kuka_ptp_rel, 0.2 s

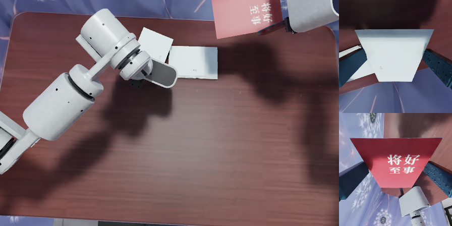R joints -24 90 92 -63 20 117 89, 584 -208 252, 18 34 -92, -96 -14 -24, 90. L joints -148 -106 -43 53 -15 -90 -25, 536 53 58, 39 3 -92, 34 92 17, 90. Camera 232 -14 785, 23 0 -97, 0 -100 0

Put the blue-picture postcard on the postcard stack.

R: GRIP(85.4)
L: PTP_REL {A1 -0.94, A2 1.17, A3 1.22, A4 -1.21, A5 -6.15, A6 5.98, A7 18.68}
L: GRIP(84.5)
